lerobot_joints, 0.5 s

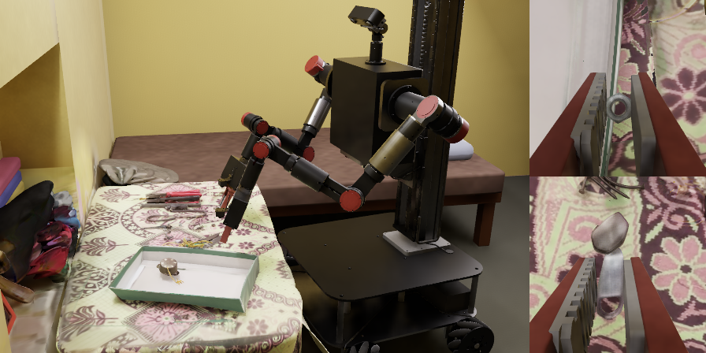R joints 127 -108 -102 -83 -13 95 10, 479 -131 72, 48 3 -88, 7 -100 0, 12. L joints -126 -100 127 -82 -9 95 -15, 561 161 94, 34 -17 -93, -43 -90 0, 11. Camera 992 1675 855, -32 -88 -34, -94 34 0
{"right_j1.pos": 127.4, "right_j2.pos": -107.6, "right_j3.pos": -101.8, "right_j4.pos": -83.3, "right_j5.pos": -13.5, "right_j6.pos": 95.1, "right_j7.pos": 9.8, "right_grip.pos": 17, "left_j1.pos": -126.2, "left_j2.pos": -100.1, "left_j3.pos": 127.0, "left_j4.pos": -81.5, "left_j5.pos": -9.4, "left_j6.pos": 94.5, "left_j7.pos": -15.5, "left_grip.pos": 15}

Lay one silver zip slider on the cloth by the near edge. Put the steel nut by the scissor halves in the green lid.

{"right_j1.pos": 114.9, "right_j2.pos": -102.8, "right_j3.pos": -104.5, "right_j4.pos": -91.8, "right_j5.pos": -3.4, "right_j6.pos": 90.8, "right_j7.pos": -3.4, "right_grip.pos": 0, "left_j1.pos": -129.3, "left_j2.pos": -96.9, "left_j3.pos": 123.4, "left_j4.pos": -68.1, "left_j5.pos": -13.1, "left_j6.pos": 86.7, "left_j7.pos": -9.6, "left_grip.pos": 0}
